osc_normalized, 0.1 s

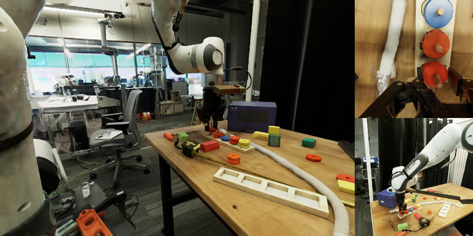R 618 147 42, -2 -1 -100, -99 14 2, 36. Camera 63 -302 246, 62 75 -22, 76 -65 -3

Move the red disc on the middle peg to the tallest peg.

[-0.002, 0.003, -0.016, 0.000, 0.000, 0.000, 1.00]
